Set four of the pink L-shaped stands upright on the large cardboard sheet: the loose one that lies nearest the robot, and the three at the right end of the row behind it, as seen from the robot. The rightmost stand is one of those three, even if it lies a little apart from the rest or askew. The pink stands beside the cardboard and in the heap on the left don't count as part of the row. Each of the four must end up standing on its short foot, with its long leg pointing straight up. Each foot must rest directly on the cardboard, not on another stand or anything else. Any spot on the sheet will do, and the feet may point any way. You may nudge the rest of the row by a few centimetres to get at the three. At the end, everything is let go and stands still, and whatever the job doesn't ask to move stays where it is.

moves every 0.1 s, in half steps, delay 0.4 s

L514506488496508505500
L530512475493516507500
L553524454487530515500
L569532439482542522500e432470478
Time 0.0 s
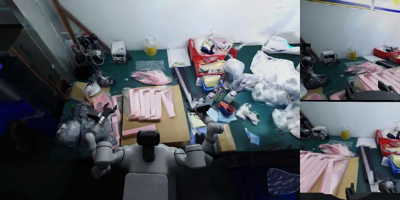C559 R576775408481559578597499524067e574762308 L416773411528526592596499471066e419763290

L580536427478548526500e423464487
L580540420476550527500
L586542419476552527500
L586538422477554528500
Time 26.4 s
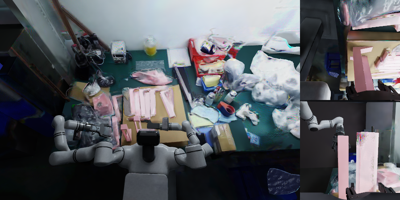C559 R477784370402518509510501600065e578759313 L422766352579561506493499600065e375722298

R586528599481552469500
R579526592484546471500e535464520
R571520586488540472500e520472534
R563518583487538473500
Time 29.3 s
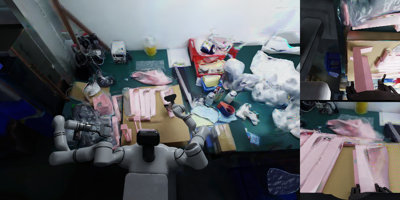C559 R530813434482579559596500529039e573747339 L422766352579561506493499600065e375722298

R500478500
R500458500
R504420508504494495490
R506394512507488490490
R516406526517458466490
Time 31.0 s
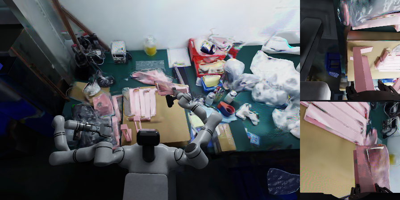C559 R542777449489570570462432562039e586717350 L422766352579561506493499600065e375722298

R528474540520440421490
R521512532516452437490e492506504
R516548526512462452490
R506566509503480475490
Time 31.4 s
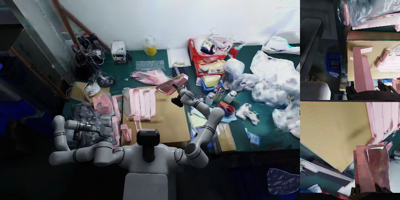C559 R548770455492566575409465521039e587709351 L422766352579561506493499600065e375722298

R500558500500496493490
R494526501
R498512499
hold
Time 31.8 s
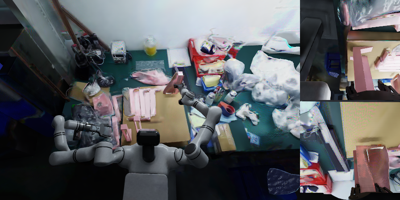C559 R552777460494562578400500493039e585709352 L422766352579561506493499600065e375722298

R500496503
R500496503
hold
hold
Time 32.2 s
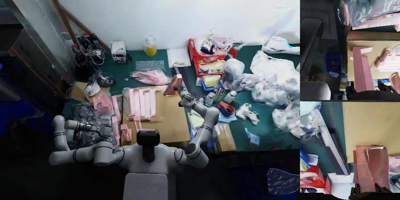C559 R551780460494562579400499493039e584713352 L422766352579561506493499600065e375722298

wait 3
R500506500
R500512500
R501512498
R501512498
R500514500
R498512499
R498514499
R501514498
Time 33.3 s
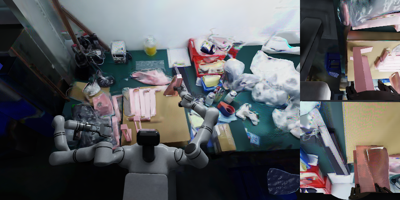C559 R551782461494561579400499493039e584714352 L422766352579561506493499600065e375722298

R501514498
R501518496
R500500500500500500490
R500500500
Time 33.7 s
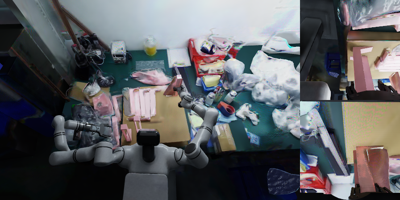C559 R551783461494561579400500493039e584715352 L422766352579561506493499600065e375722298

hold
hold
R500502497500500500528
R501502496500500500528
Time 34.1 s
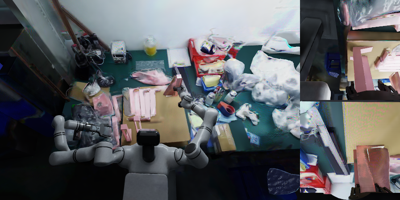C559 R551783461494560579400500493039e583716352 L422766352579561506493499600065e375722298

R500502497500500500525
R504502498500500500508
hold
hold
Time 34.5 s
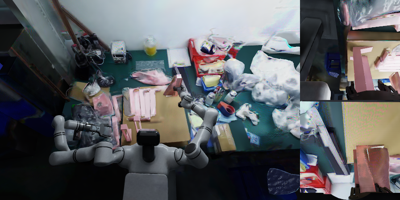C559 R550783461493560579400499492059e583716352 L422766352579561506493499600065e375722298

hold
hold
R502488484
R502476470
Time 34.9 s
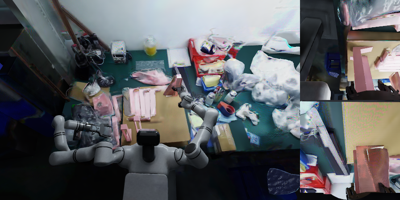C559 R551784461494560579400499493066e584716352 L422766352579561506493499600065e375722298

R497470443498488482500
R490474426499474464500
R471494424497456443500
R463516429496444428500
R445520433495436425500
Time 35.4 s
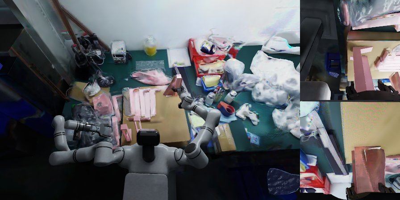C559 R550780454493561579401503489066e587713350 L422766352579561506493499600065e375722298

R440518437495434425500
R441518435496434428500
R436518434493432431500e454484526
R436522431492430433500e455494524
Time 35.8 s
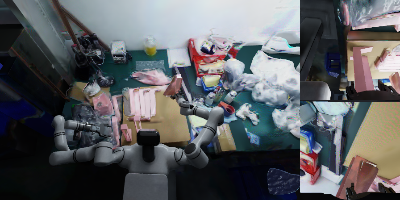C559 R542783438494567574424545453066e587704351 L422766352579561506493499600065e375722298

R437526430491430434500
R437528427491426434500
R434524430492424435500e436496523
R436524429493424438500e437508519
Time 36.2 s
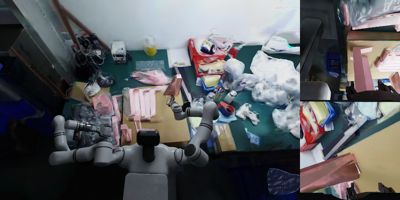C559 R531787425496573568486567427066e578699357 L422766352579561506493499600065e375722298

R438530425489426440500
R438530425489422440500
R436526429489420443500e424502509
R442524433491426451500e440516504
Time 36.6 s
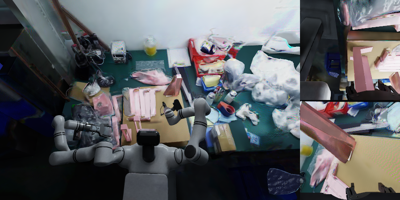C559 R520793411497578562555553436066e565697361 L422766352579561506493499600065e375722298

R451524438490438459500
R466516455493454468500
R473510468496468478500e473520500
R488506486498484489500e496526502
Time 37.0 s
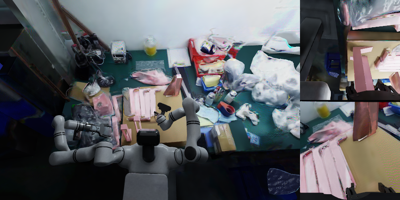C559 R509798397498584555596517477066e551697363 L422766352579561506493499600065e375722298

R497506493
hold
hold
hold
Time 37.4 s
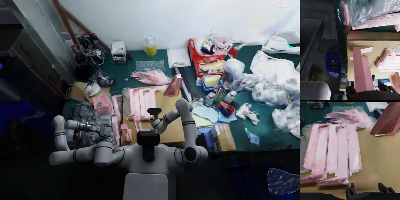C559 R503801390499586552600500502066e544698363 L422766352579561506493499600065e375722298

R501512516
R501524533
R504536545e526548502
R503542547e530560499
R502544531
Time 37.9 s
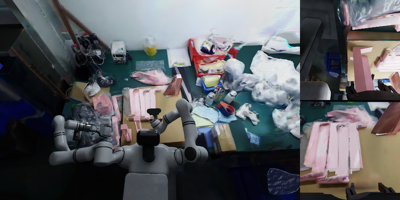C559 R503801391499586552600500502066e545701363 L422766352579561506493499600065e375722298

R493540513
R479524502e499544494
R474510501e495542494
R476504505
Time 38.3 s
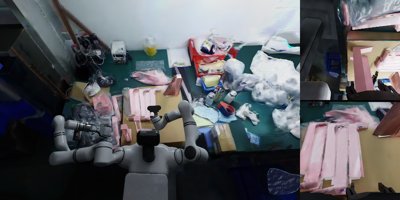C559 R504808401500585552600499501066e548709363 L422766352579561506493499600065e375722298

R483504510
R487500518
R487498525e504516498
R492498546e505518496
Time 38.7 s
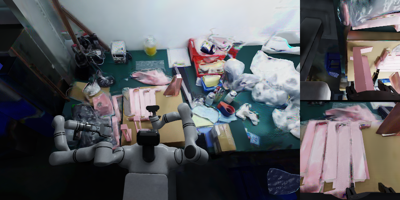C559 R501811402500586552600499501066e548715362 L422766352579561506493499600065e375722298

R495504561502500501500
R497502582508500503500
R496502594512500501500
R496502601512500501500
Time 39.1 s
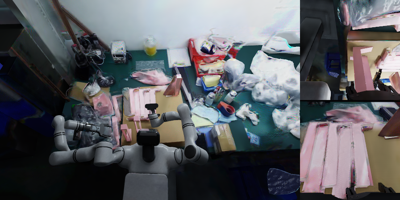C559 R499811409500585552600499502066e547717362 L422766352579561506493499600065e375722298

R492502596512500501500
R492502573509500501500
R491502550506498502500
R485504521503498502460
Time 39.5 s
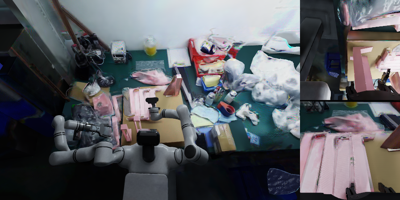C559 R500811428500582558600499502066e544720361 L422766352579561506493499600065e375722298

R482504504502500501460
R482504497500500500460
R488502499500500500462
R490502497499500502462
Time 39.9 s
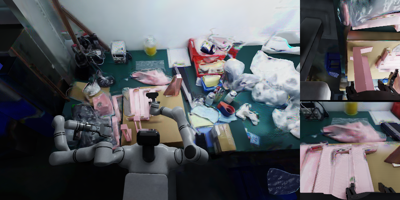C559 R500812440499579562600500502055e539722360 L422766352579561506493499600065e375722298

R492500497499500502462
R492500497
R492502497
R492502497
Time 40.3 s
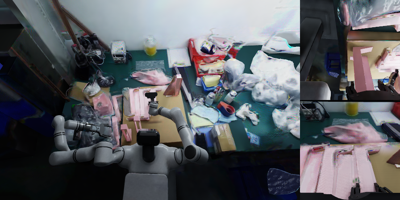C559 R498812440500579562600499501040e536723359 L422766352579561506493499600065e375722298

R492500497
R494500498
R494500498
R495502496
R495480496
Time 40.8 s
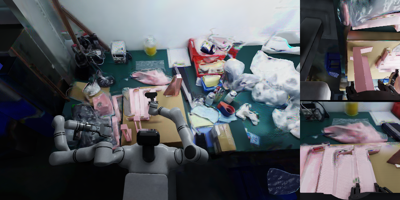C559 R498812440500579562600499501040e536722359 L422766352579561506493499600065e375722298

R497458498
R504416508503512510490
R508386513505528521490
R511388515507552542490
R515404513509572559490
R522422511509576563490
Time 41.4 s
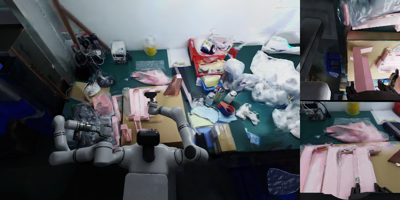C559 R496806437498580560600504498039e539718361 L422766352579561506493499600065e375722298

R523428509508576565490
R527428510506574566490
R529428511506574566490
R535434510507574569490
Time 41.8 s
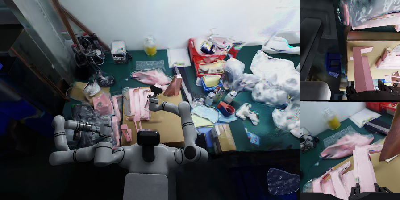C559 R497786438496576565579542455039e547711363 L422766352579561506493499600065e375722298

R535440510506572571490e539522494
R540452509504570572490
R545462510503570574490
R545482506502568573490
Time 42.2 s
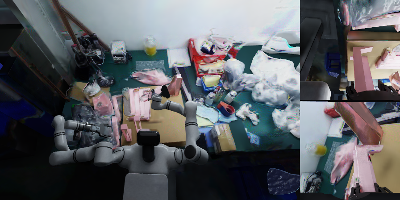C559 R500772439495572569514569429039e554712363 L422766352579561506493499600065e375722298

R549492508502568576490
R548516505501568577490
R553532506501566577490
R548558502498556568490
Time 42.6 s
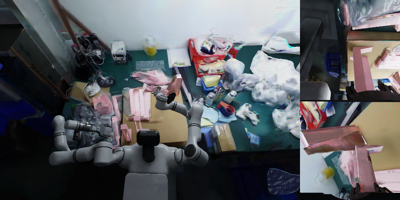C559 R507764441493567574442557442039e562719360 L422766352579561506493499600065e375722298

R540574502499546559490
R523570499501526533490
R508558499500508510490e515514483
R499528502e513490502
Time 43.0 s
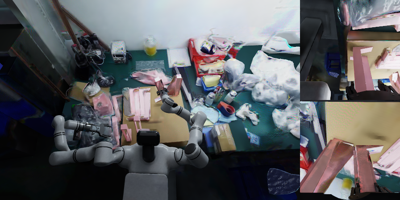C559 R517770442492563577403512480039e567732353 L422766352579561506493499600065e375722298

R506502505
R503490507
R499492504
R500494503
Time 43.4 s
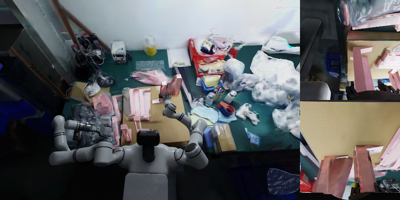C559 R519782441492563577400497492039e569741347 L422766352579561506493499600065e375722298

R502494504
R502496504
hold
hold
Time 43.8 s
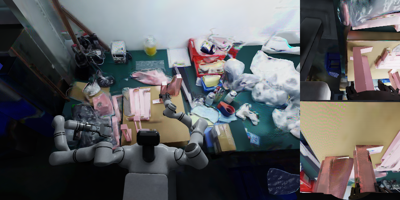C559 R519781441492562578400497492039e570740348 L422766352579561506493499600065e375722298

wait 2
R500506500
R500512500
R500512497
R501516496e508488506
R501516498e511484508
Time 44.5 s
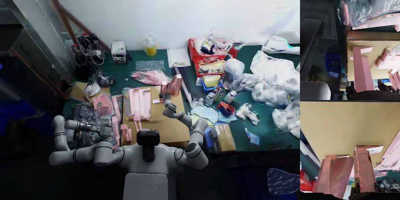C559 R520781442492562578400498491039e570740348 L422766352579561506493499600065e375722298

R503508502
R500500500
R500500500500500500490
hold
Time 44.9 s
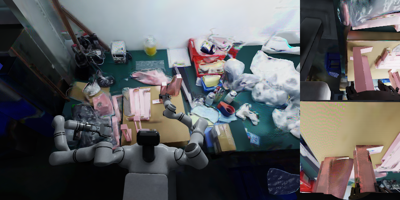C559 R519783442491561579400497491039e570739348 L422766352579561506493499600065e375722298

hold
R504502498500500500528
R502502497500500500528
R502502497500500500525
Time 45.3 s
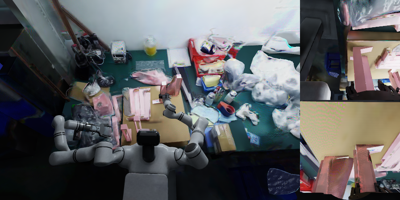C559 R519782442491561579400498491039e571738349 L422766352579561506493499600065e375722298

R502504497497500500508e504492505
R501502498e504490505
hold
hold
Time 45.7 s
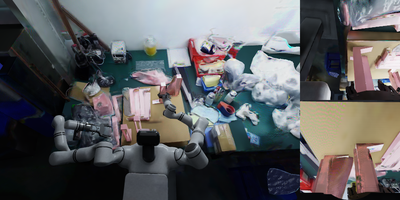C559 R519782442491560579400498490065e571738349 L422766352579561506493499600065e375722298

hold
hold
R500490483
R502478470
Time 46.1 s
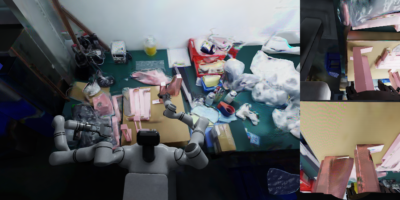C559 R519783442491561578400497491066e572737349 L422766352579561506493499600065e375722298

R509462450
R515452435
R516446430e531468505
R518448431e526462509
R515456449
R510466463
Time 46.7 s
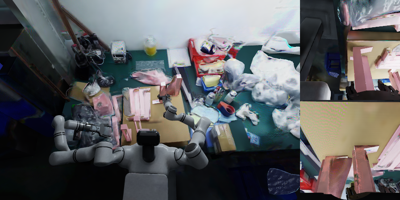C559 R519775432490561579401497490066e575735349 L422766352579561506493499600065e375722298

R506484482
R504494495
hold
hold
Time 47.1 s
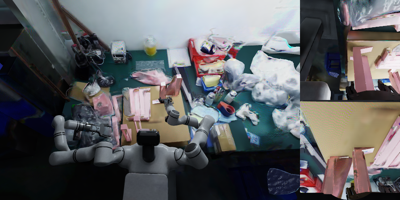C559 R521767421491562578400497490066e579731349 L422766352579561506493499600065e375722298

hold
hold
hold
hold
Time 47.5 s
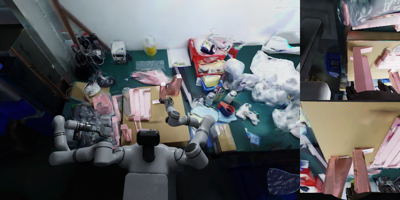C559 R521766420491561578401498490066e579731349 L422766352579561506493499600065e375722298

hold
hold
hold
hold
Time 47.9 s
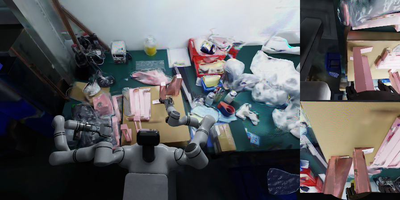C559 R522766420491561578400497490066e579731349 L422766352579561506493499600065e375722298

hold
hold
hold
hold
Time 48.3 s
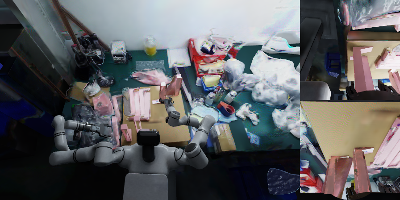C559 R522766420491561578400497491066e579731349 L422766352579561506493499600065e375722298

done
